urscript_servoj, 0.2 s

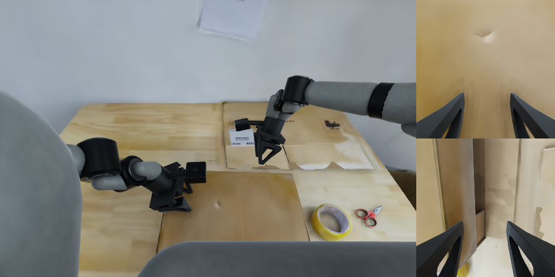R joints -61 32 -71 -80 12 37 -77, 466 -109 128, -39 22 -90, 92 -3 -40, 45. L joints -58 76 -89 -128 20 15 -31, 310 107 150, 0 -54 -84, -100 1 0, 46. Torso joints 660. Base. Camera 66 62 632, 69 -1 -72, 0 -100 1
servoj([-1.0582, 0.5572, -1.2380, -1.3876, 0.2125, 0.6446, -1.3482]) # right
rq_move(127) # right
servoj([-1.0139, 1.3237, -1.5605, -2.2299, 0.3449, 0.2634, -0.5469]) # left
rq_move(124) # left
set_torso([0.660])
set_base([0.000, 0.000, 0.0000])

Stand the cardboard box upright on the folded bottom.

servoj([-1.0718, 0.5705, -1.2399, -1.4007, 0.2197, 0.6446, -1.3563]) # right
rq_move(126) # right
servoj([-1.0191, 1.3423, -1.5624, -2.2324, 0.3432, 0.2492, -0.5548]) # left
set_base([0.000, 0.000, 0.0002])
